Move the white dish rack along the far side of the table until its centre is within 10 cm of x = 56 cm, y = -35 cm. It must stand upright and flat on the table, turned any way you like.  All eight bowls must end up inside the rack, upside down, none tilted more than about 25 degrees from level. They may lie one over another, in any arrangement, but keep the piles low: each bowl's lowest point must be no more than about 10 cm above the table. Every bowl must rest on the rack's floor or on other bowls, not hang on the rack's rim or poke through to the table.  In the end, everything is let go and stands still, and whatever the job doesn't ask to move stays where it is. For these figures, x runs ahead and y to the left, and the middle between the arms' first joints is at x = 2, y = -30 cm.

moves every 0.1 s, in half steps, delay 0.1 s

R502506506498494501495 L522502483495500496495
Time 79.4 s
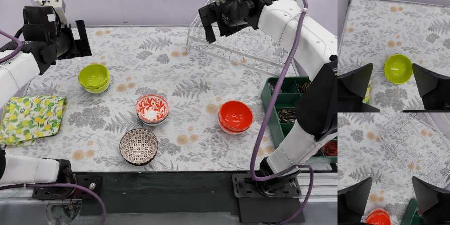C560 R539622400479567571590485542086 L420629387491553584599497512086

R503512512497486502495 L543502467492500491495
R507522524494472502488 L582504433482500483487
R513530537492462503492 L613500407476500475490
R511528545493454504486 L627496388473498470483
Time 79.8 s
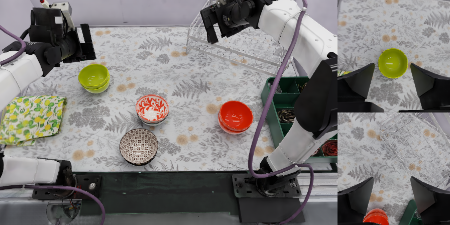C560 R540626401475569567587486547077 L428631382495559581599494510076

R505516547496448508491 L626496382469494468489
R498508544497444509485 L619494384469490468484
R496506541498442511491 L620490388469486468490
R497510536495440511486 L618490389469486468484
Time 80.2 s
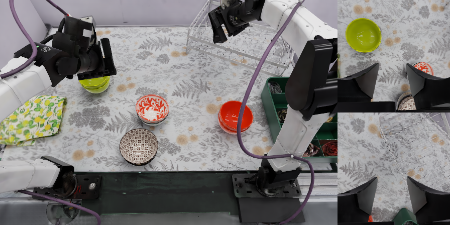C560 R544633408461573557577491564060 L451634365508571570598482507057

R498516530495440511491 L616490393470484470490
R498520526492442510486 L595520412466482482489
R497526521492444510492 L575550433462480494494
R492532510492454510493 L538574467463480510500
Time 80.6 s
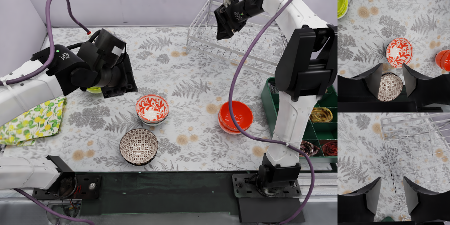C560 R545638416447573543559496580045 L470636348517580557595472512042

R487538499494466509500 L512580489469482518500
R486528486496478508500 L499552503482486517500
R484508491500486507500 L500528507491492511500
R487498494501490509500 L500502507499494506500
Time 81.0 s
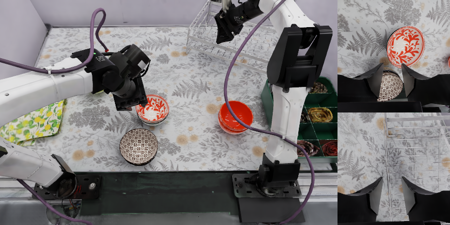C560 R545645418441574533548499588041 L473650344506591542596483522040

R488498493500492507500 L500492507502496503500
R488498493500492507500 L500486507
R489498495500494507500 L500486507
R490498492498494508500 L500486507
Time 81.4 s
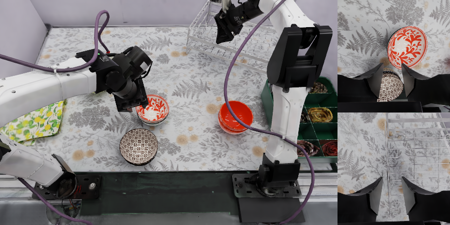C560 R545645418441574532547499588041 L473651344505591541596484523040

R491498494498494508500 L498486508
R492498496499494506500 L500488507
R495500496 L499492506
hold
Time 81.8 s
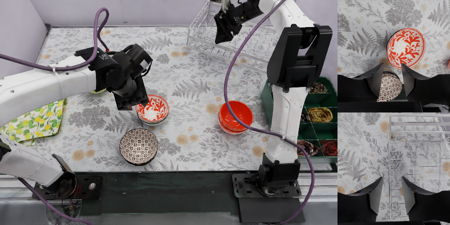C560 R543644418438572531544500590041 L473650345504591542596484524040

hold
hold
hold
R503498501
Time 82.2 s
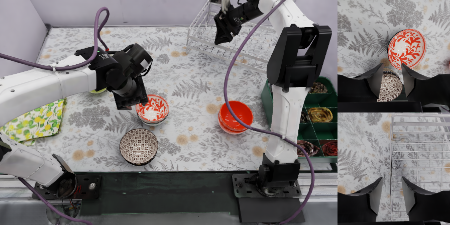C560 R543645417437572530543501590041 L472649345503591542596485525040

R502494503
R502492503
R502492503
R486510507 L495520503493498504500
R471530510503504501500 L487540506487496509500
R463540513 L487548509483494511500
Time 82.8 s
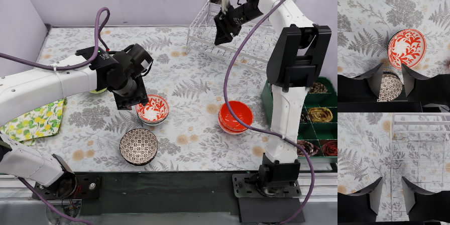C560 R543645417437572530544501590041 L473650345502591541596486525040

R463550513 L485546510485494510500
R462536516 L488532511487494506500
R469534518 L492524510491496504500
R482534512 L496516508492496503487
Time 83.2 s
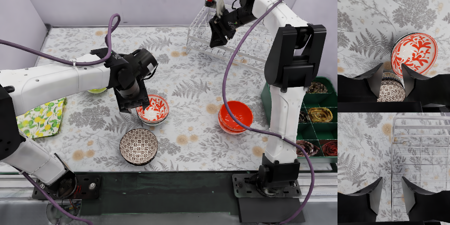C560 R539649418436571530543501590041 L471657346495594535596495527040

R490532507498506497500 L495510503493498500487
R494528502497506495500 L496504501496498498491
R494522502498504497500 L494500499
R493522500497504495500 L494500499
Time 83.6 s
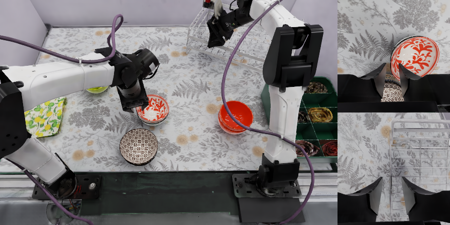C560 R538651420436570531544500590041 L471659347494594533596496528027

R493522500498504497500 L494500499
R494520499498504497500 L496500498496498498490
R497514499 L498500497497500499490
R501504502 L499500496497502499493
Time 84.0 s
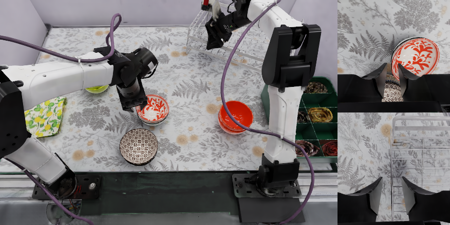C560 R537654419437571531545501590041 L471659347494594533596496529021

R502496503
hold
hold
R502498499500500500460 L497500499501500502481
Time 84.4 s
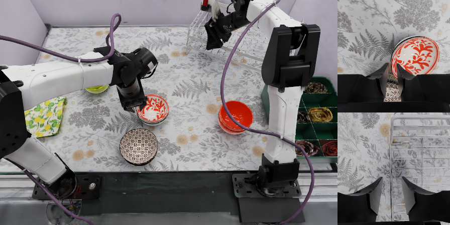C560 R537654420438572532546500589041 L471659347495595532596496529018

R502498499500500500460 L498500501501500502481
R502496499500500500474 L498498501501500502490
R502496503
R504496502
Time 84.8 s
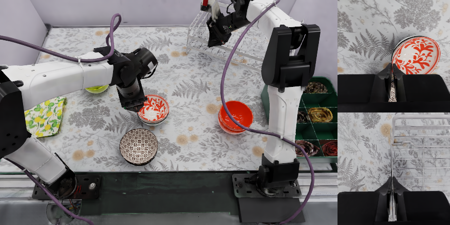C560 R537654419437572531545501589002 L471659347495595532596496529003

R501496502
R489496502
R478496503502502499498
R446494502502506499498
R415494502502510499498
R388492498500512500498
R370492493501512502498
R365492485501510504498
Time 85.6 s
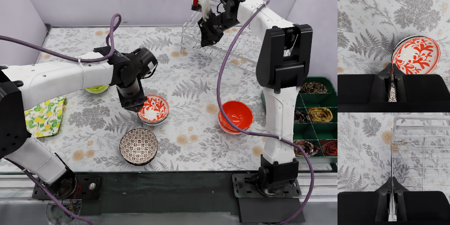C560 R527654420441573534550500587002 L471659347494595532596496529003

R369494484501510504498
R380494482502510506498
R385494483502510506498
R389494478502508506498
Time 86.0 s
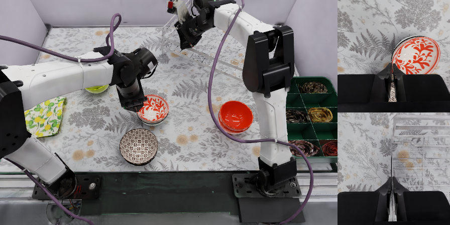C560 R508654415442574535552499586002 L470659347494595531596496529003

R386494473501506504498
R387494468501504504498
R387494465502502506498
R409494472
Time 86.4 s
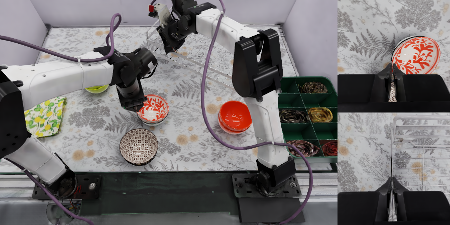C560 R492654410443574536553499585002 L470659347494595531596496529003

R429496480501500504498
R456496496
R474494505
R484496506502500503538
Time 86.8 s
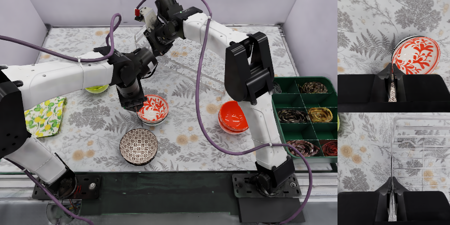C560 R483654406442573536553499585002 L470659347494595532596497529003

R486494504502500503538
R486494504502500503532
R486496504
R489494505
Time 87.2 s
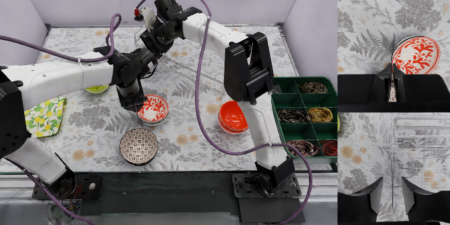C560 R483654406442573536553500585039 L470659347494595532596497529003

R492490506
R496488508
R497488507
R499492506
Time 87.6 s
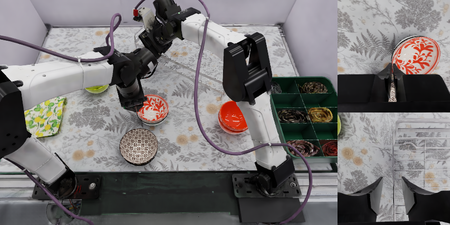C560 R481654406442573537553500585040 L470659347494595532596497529003

hold
hold
hold
R503504498
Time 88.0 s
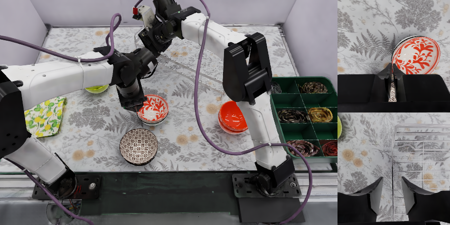C560 R481653407441572537553499585040 L470659347494595532596497529003

R503504498
R503504498
R503504498
R502504499
R501504497
R501504497
R501504497
R515480490 L504480502506500494497
R528456481 L506462506512500489497
R544420468501508502500 L507414507523500477497
R554380452503514505500 L510372508535500467497
R565340447507522510500 L516344509542500455497
R570318450512526514500 L517336508544502451497
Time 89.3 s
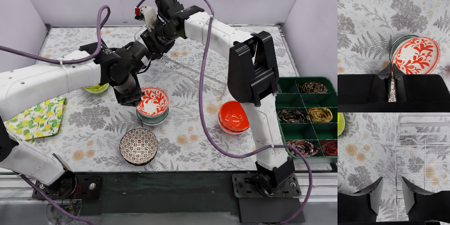C560 R484648402442573537555500584040 L471648348501591542595485528003

R576342449503534527500 L528372513533504442497
R580384444490538536500 L537408516525508433497
R576430444477538549507 L552444520515514422497
R558446454475538563507 L566468519511520416497
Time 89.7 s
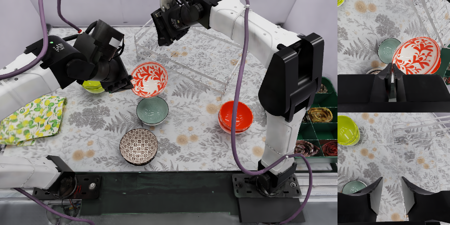C560 R495626394441565548566506575040 L470628350521578559587457525003

R542448455474534573509 L577476514509526410497
R531438457479532579505 L585464515513528405497
R525426459484530583507 L589446515519528398497
R525418459485530585500 L588428516522528396497
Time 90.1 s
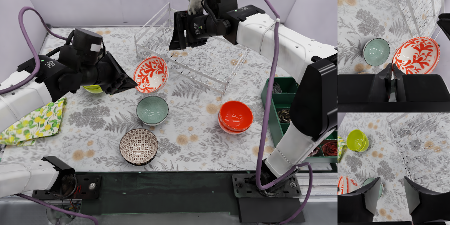C560 R504625387434555552574536556051 L474632353545567559569432524003

R527416458486530584507 L584418514525528397497
R528416459486530584505 L577412511527528400497
R530420458485530582507 L569412506527528407497
R533422459484530583500 L563416501526530413497
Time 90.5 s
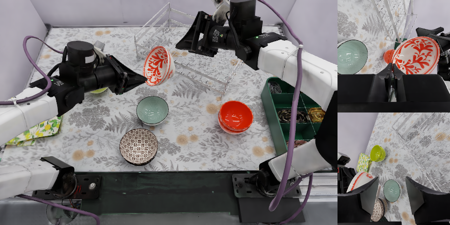C560 R510619380429536560565567537058 L482630357568541561538409519003

R537424458483530582507 L553418496525528418498
R540424459484530580505 L545416492527526422498
R543426459484532580507 L536416485529524428497
R546428462484534580500 L529418478529524435498
